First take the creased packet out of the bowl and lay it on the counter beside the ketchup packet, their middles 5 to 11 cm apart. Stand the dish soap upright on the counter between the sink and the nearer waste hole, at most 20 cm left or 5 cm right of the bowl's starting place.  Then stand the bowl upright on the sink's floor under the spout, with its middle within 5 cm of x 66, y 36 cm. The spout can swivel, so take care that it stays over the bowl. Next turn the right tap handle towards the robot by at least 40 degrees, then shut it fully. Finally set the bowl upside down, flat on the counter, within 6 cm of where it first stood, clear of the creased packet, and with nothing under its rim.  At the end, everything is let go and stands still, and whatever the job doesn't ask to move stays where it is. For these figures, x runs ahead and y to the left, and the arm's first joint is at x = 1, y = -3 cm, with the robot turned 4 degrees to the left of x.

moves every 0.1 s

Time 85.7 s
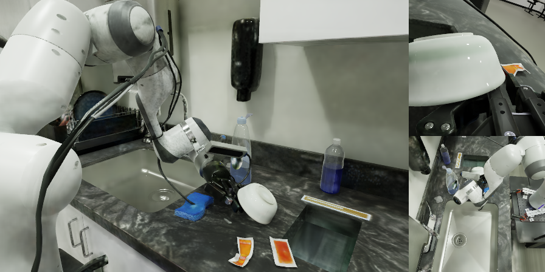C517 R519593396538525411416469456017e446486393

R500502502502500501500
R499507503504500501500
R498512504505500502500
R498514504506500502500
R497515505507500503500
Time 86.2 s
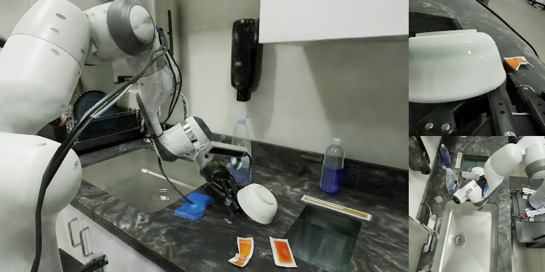C517 R519596397537530412416470455017e446486393

R497516506508499503500
R495515507509499504500
R494513508510499504500
R492509510508500504500
R491506512506500503500
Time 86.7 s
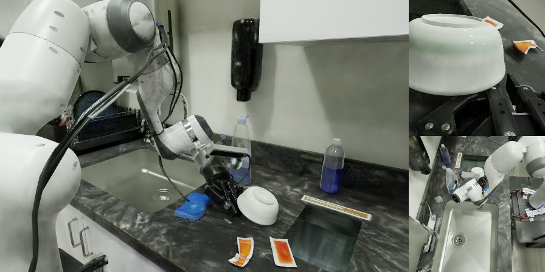C517 R518600400535541416417472452017e446484392

R490502515505500503500
R489501518504499502500
R486490520503499502500
R483480522
R479465522500499501516
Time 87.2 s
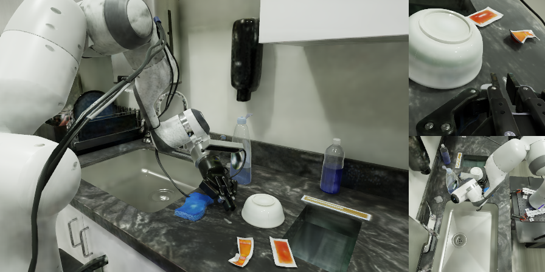C517 R514598406535546418418473450018e445482390

R475452521499500501516
R472440519498499501540
R471433516497499501540
R479450510497499502537
R486470505498499502531
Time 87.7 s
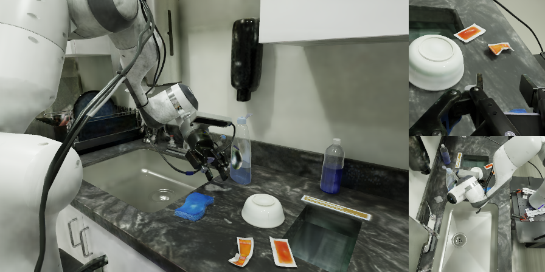C517 R506579413535547419418475449054e440474384

R493488501497499502521
R496498498496500502511
R496502497496500502500
R497502498496500502500
R498502499496499501500
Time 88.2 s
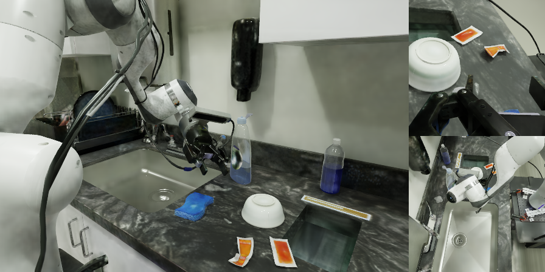C517 R505577412535547418418473450070e439473382

R498501500
R499500502
R500499503
R501498503
R502498503
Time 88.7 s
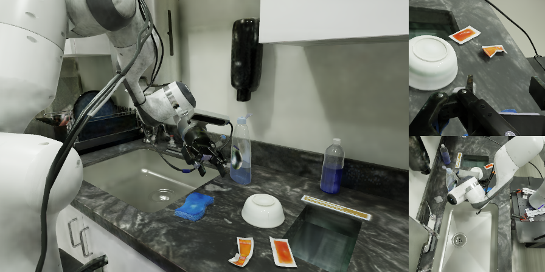C517 R504577412535545418418471450070e439474383

R503498502
R503499502
R502499501
R502500500
hold
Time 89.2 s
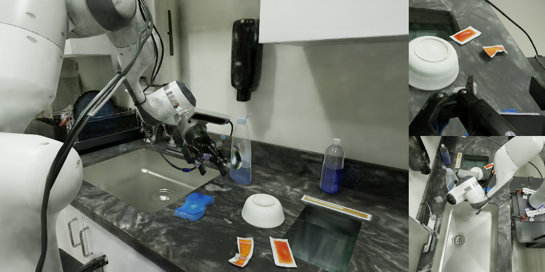C517 R504577413535545418418472450070e439474383

hold
hold
hold
R502499500
hold
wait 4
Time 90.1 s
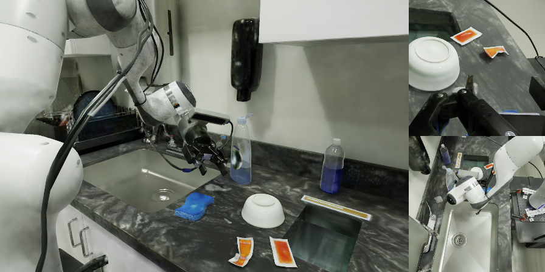C517 R505577413535545418418472450070e439474384

hold
hold
hold
hold
hold
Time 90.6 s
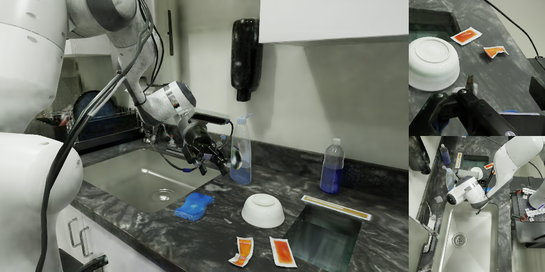C517 R505577413535545418418472450070e439474384

done
